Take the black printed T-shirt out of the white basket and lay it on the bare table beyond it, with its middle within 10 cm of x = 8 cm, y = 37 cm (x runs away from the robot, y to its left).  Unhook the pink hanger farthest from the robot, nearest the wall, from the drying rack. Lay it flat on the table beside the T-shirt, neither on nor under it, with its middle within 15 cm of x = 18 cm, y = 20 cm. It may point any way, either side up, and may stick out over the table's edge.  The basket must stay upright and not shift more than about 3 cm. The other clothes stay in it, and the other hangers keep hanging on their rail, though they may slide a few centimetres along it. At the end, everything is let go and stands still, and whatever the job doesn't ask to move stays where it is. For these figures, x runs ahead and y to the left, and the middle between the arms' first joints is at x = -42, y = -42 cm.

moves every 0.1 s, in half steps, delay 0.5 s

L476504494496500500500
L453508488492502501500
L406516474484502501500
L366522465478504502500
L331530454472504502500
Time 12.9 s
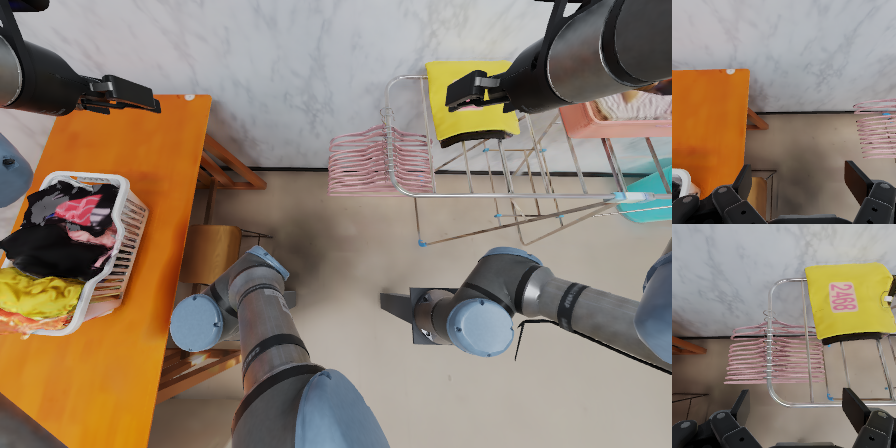C575 R559580324499588548600502498088 L413583326502587549600498499087

L308534448470504501500
L294538443468504501500
L286542440466504501500
L284548438466504503500
L282552438464504503500
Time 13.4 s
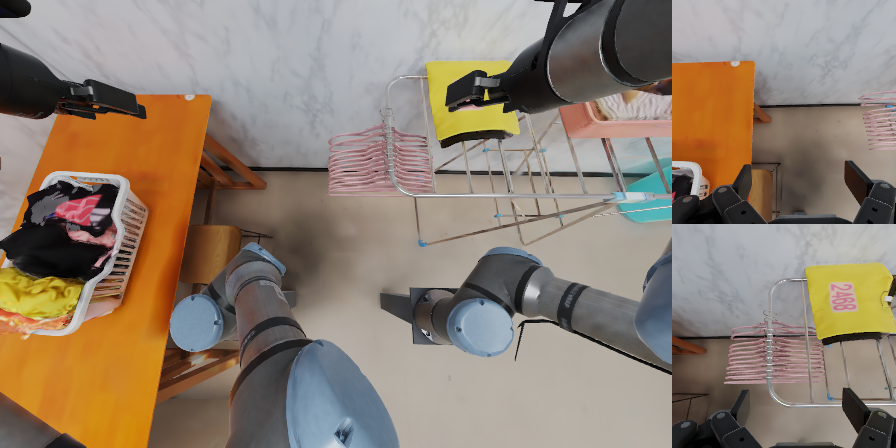C575 R559580324499588548600502498088 L401585323502591542600499498087

L284560440466506503494
L284566440466506503494
L288578442466506501489
L292588445468504501489
L309606450470504501484
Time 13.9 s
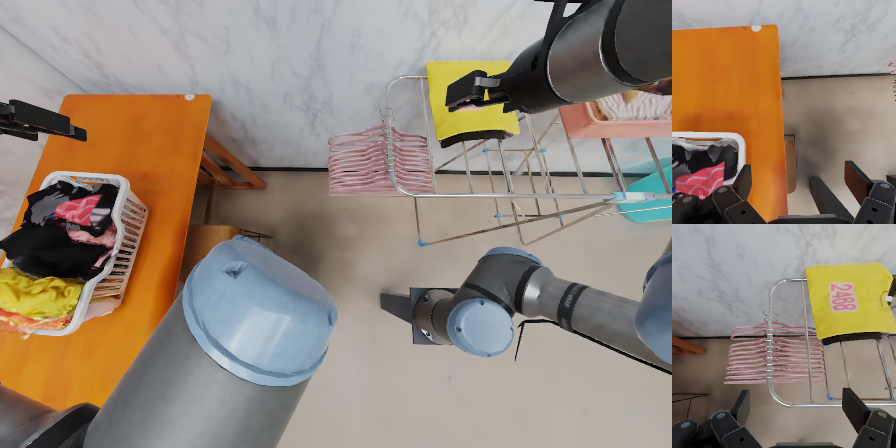C575 R559580324499588548600502498088 L370591315501597526600500496087

L325622455474504502486
L366620467480502502482
L404616476488502501484
L441586485492500501492
L469558491496500500493
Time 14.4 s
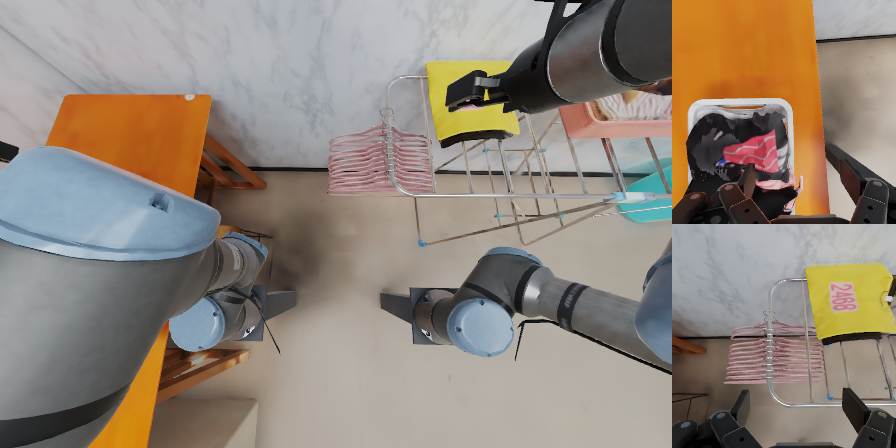C575 R559580324499588548600502498088 L338603306501600509600500494077

L484532495
L492516497
L496508498
L496504498
hold
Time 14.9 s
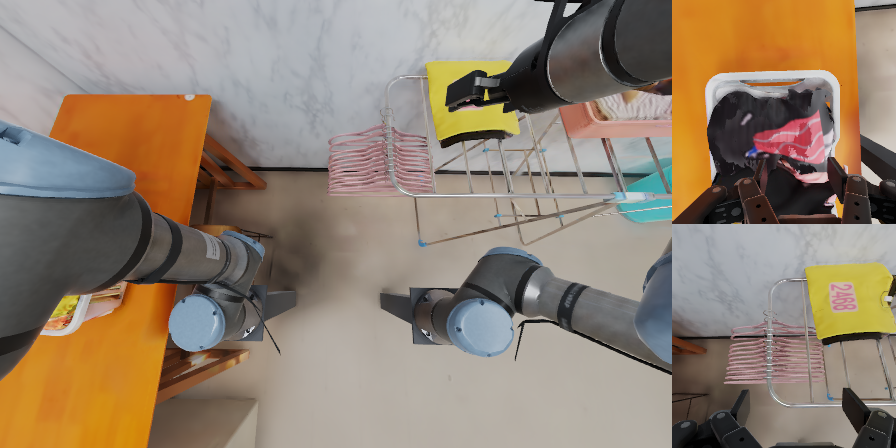C575 R559580324499588548600502498088 L322618302500600500600500493060

hold
hold
hold
hold
hold
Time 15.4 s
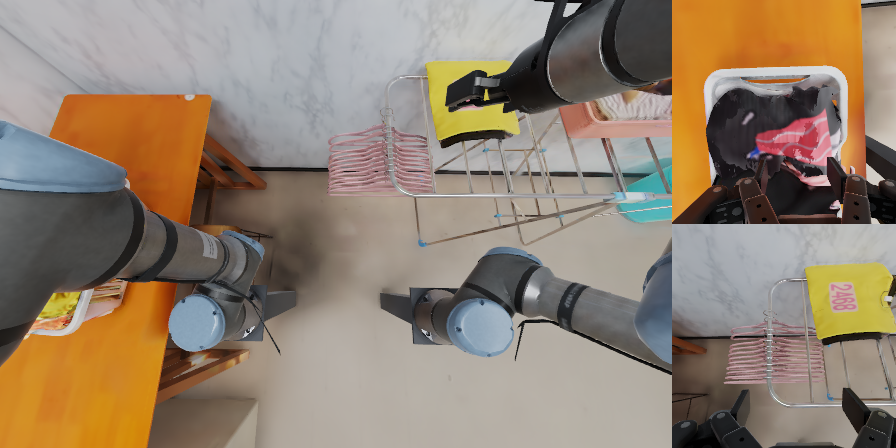C575 R559580324499588548600502498088 L321621302500600500600500493060

hold
hold
hold
hold
hold
hold
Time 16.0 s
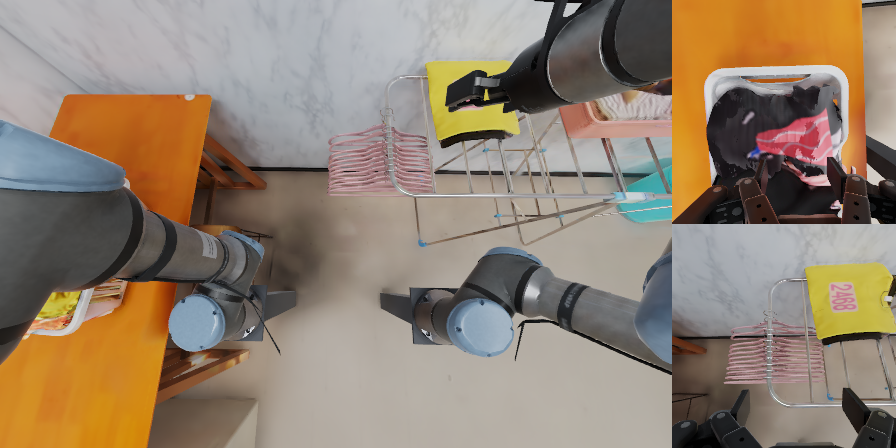C575 R559580324499588548600502498088 L321621302500600500600500493060

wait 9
L500520502
L498542502500502500500
L496568504
L494590503500504500500
L494596503
L494594503
L496582502500504500500
L498570502
L498560500
L500552500
L500548500
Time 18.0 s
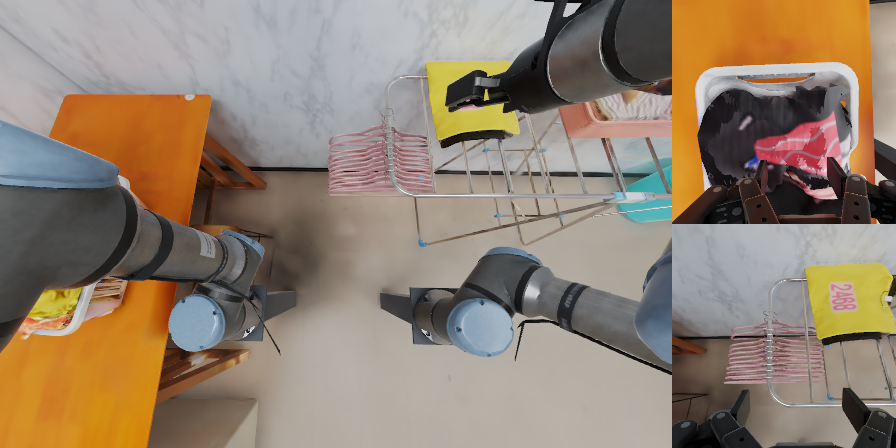C575 R559580324499588548600502498088 L320631302500600500600500492060

L500546500
L500534500
L502526498
L502518498500500498460
L502514498500500498460
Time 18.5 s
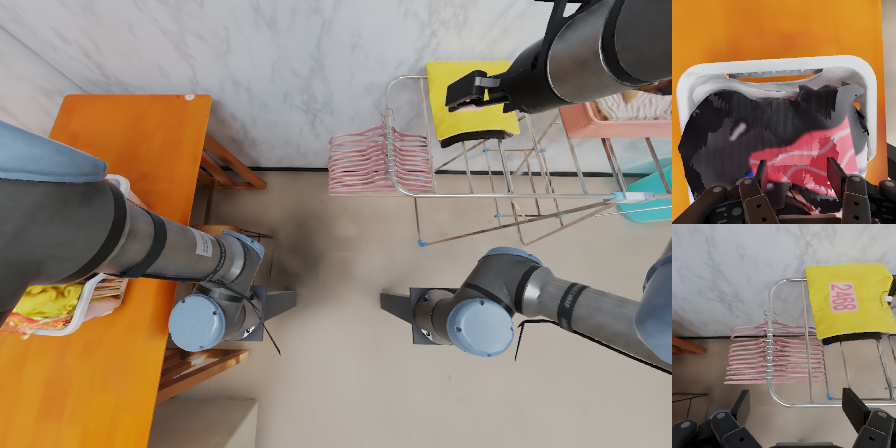C575 R559580324499588548600502498088 L320640303500600500600500490060

L502510498498500498460
L502510498
L502508498498500498460
L502508496498500498466
L502508496500500498478
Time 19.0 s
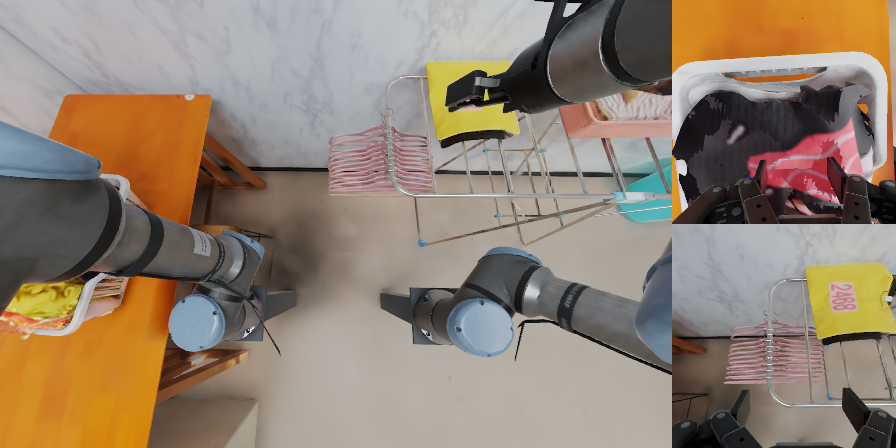C575 R559580324499588548600502498088 L319644303499600500600501490060

L502506496500500498478
L502490498500500498478
L502472498
L502450498
L500432498
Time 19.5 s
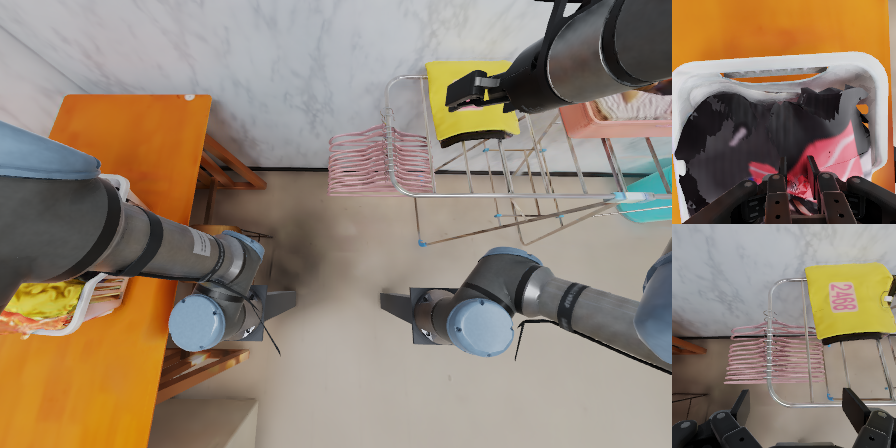C575 R559580324499588548600502498088 L319644303499600500600501490022

L500398498
L500370498
L500344498
L500328498500500500480
L498320506500500500482
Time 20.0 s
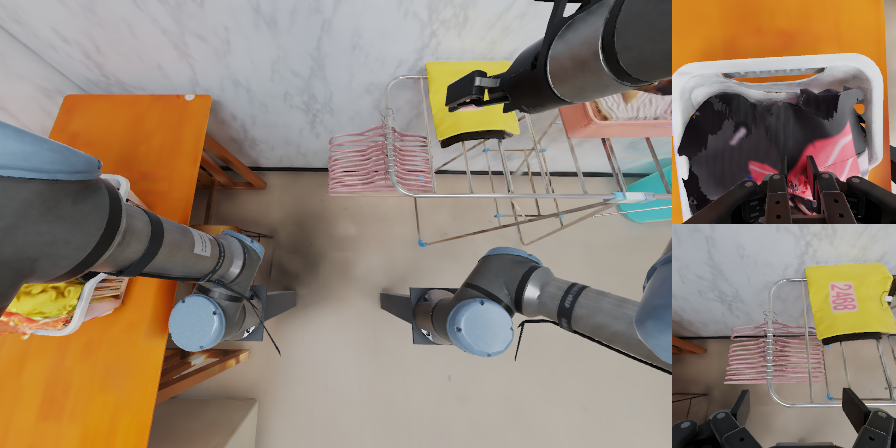C575 R559580324499588548600502498088 L320640303500600500600500490022

L497318512500500500484
L492344529500500500486
L488370545500500500487
L489414541500500500487
L491448531498500500487
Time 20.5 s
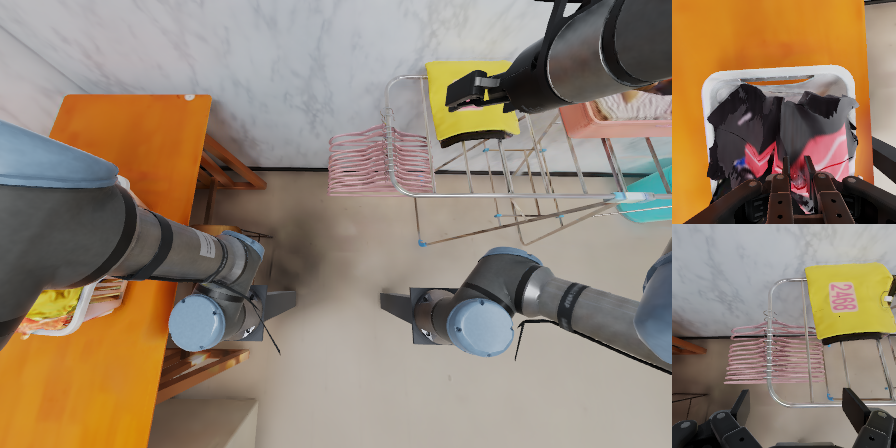C575 R559580324499588548600502498088 L320619303500600500600500490014

L494474520
L497488510
L498496504
hold
hold
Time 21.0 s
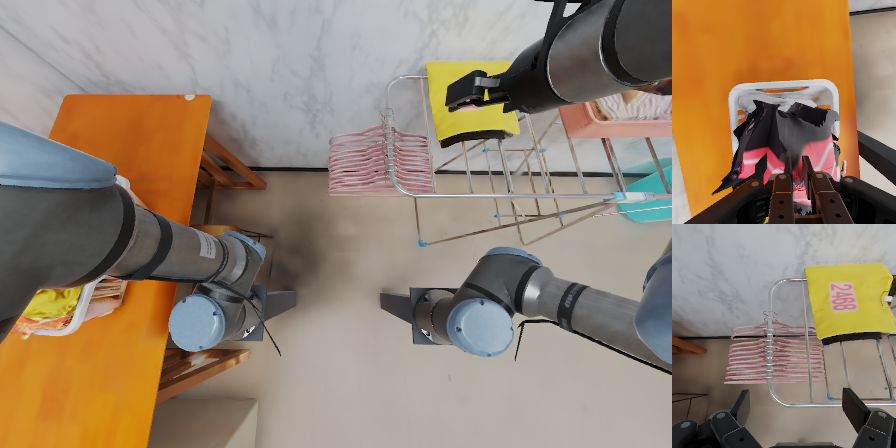C575 R559580324499588548600502498088 L318599308500600500600500490013

hold
hold
hold
hold
hold
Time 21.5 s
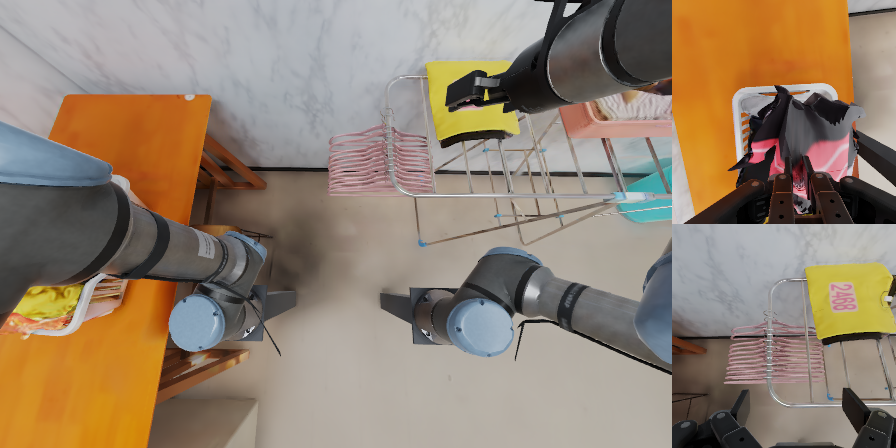C575 R559580324499588548600502498088 L318598309500600500600500490013

hold
hold
hold
hold
hold
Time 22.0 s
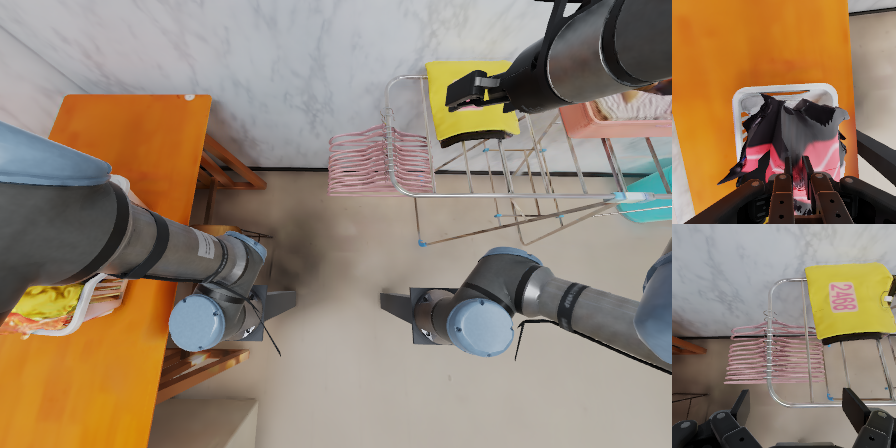C575 R559580324499588548600502498088 L318598309500600499600500490013

hold
hold
hold
hold
hold
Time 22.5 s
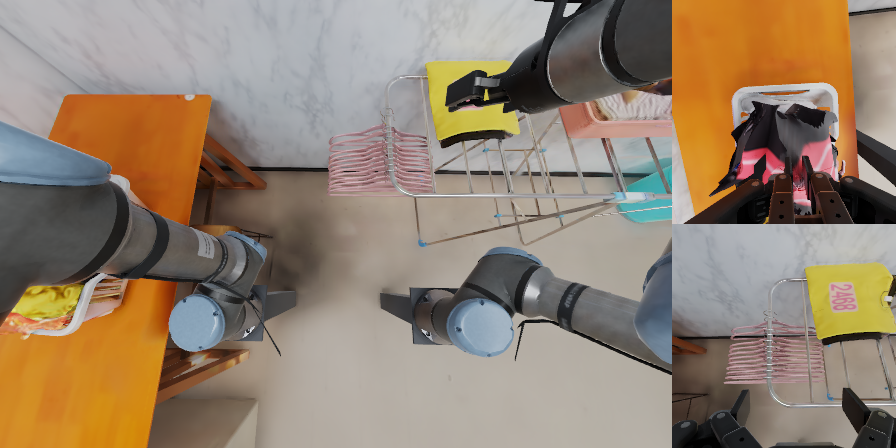C575 R559580324499588548600502498088 L318598309500600499600500490013

hold
hold
hold
hold
hold
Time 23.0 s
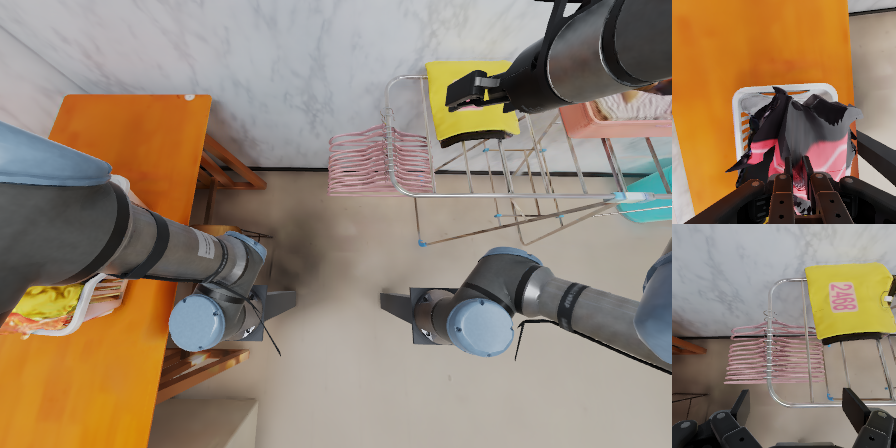C575 R559580324499588548600502498088 L318598309500600499600500490013

hold
hold
hold
hold
hold
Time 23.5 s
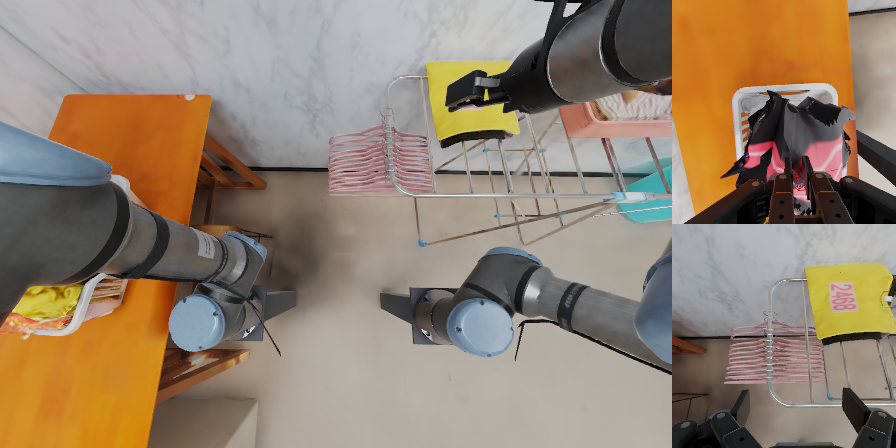C575 R559580324499588548600502498088 L318598309500600499600500490013

hold
hold
hold
hold
hold
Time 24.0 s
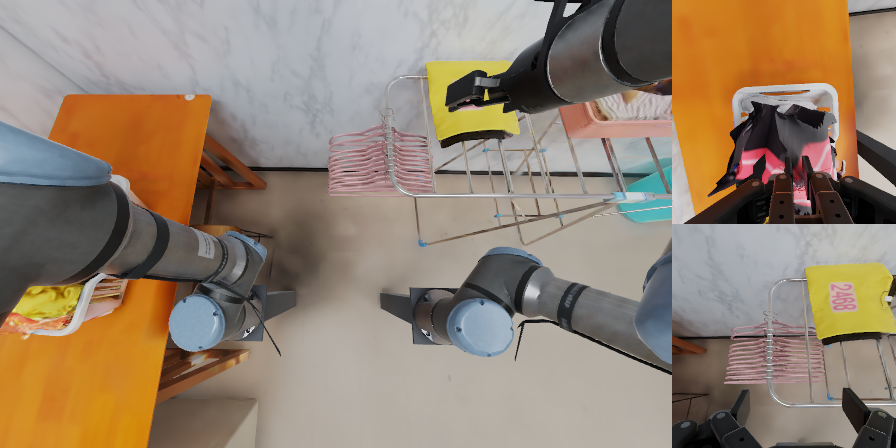C575 R559580324499588548600502498088 L318598309500600499600500490013

hold
hold
hold
hold
hold
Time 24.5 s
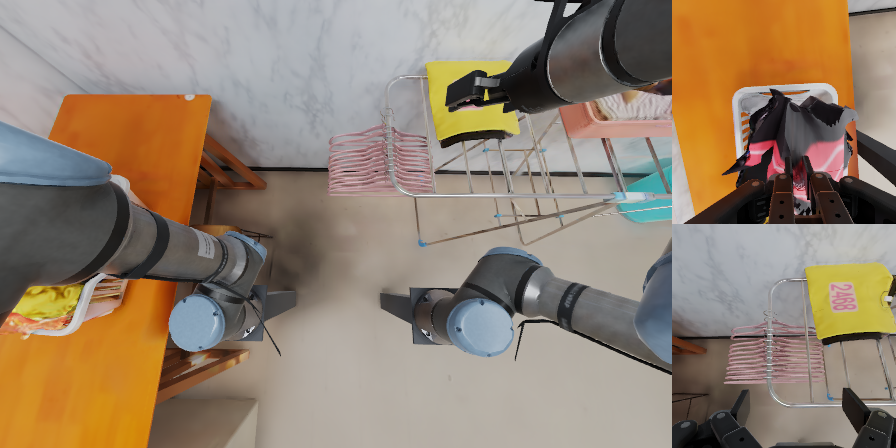C575 R559580324499588548600502498088 L318598309500600499600500490013

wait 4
L498500524
L498500546
L494500592
L491500630500502500490
L489500662
L487500682
L488506690500504500490
L488512694
L489534684
L490554674
L492584644
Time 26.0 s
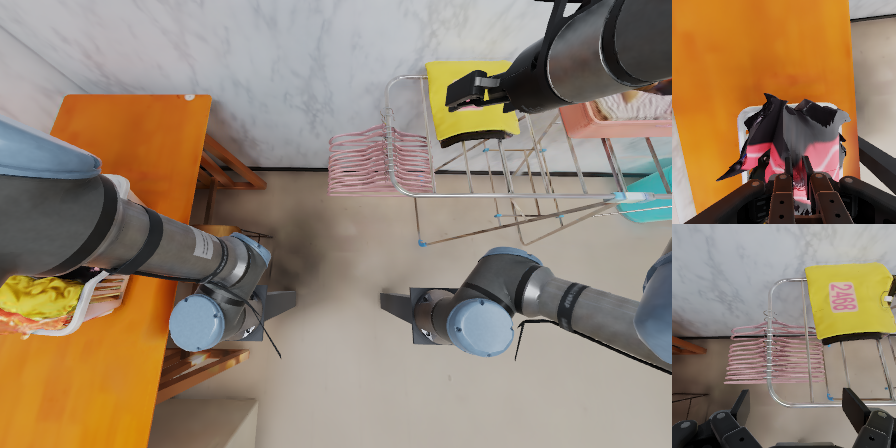C575 R559580324499588548600502498088 L316598326500600499599500490013

L494606618500502500490
L495624584
L497634556
L499640532
L501642516
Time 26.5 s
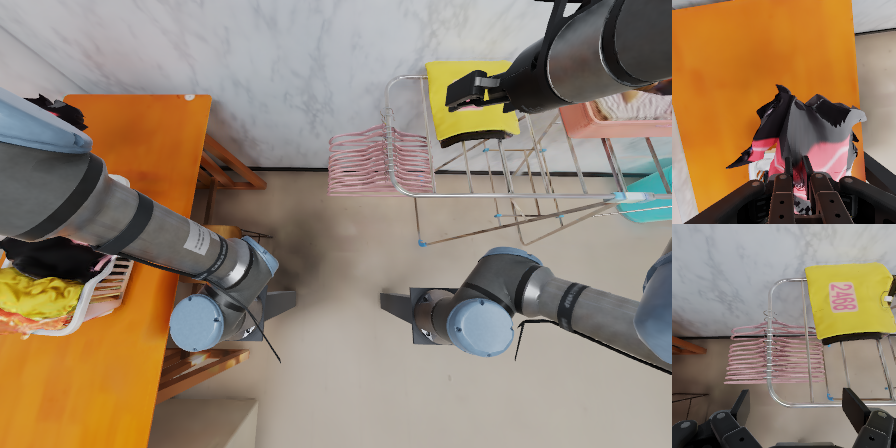C575 R559580324499588548600502498088 L314602353500600499599500488013

L503638506
L506632502
L510620499
L514608499
L520590498
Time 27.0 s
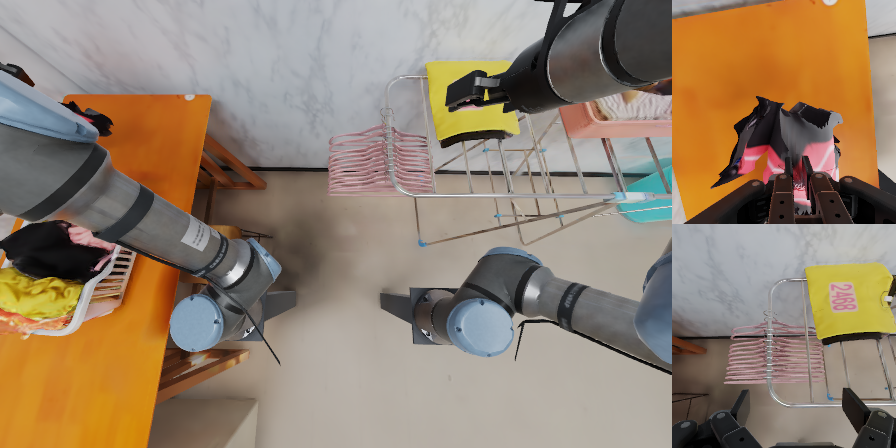C575 R559580324499588548600502498088 L314621363500600499599500488013

L524574496
L528560496
L530550497
L532542497
L533536495
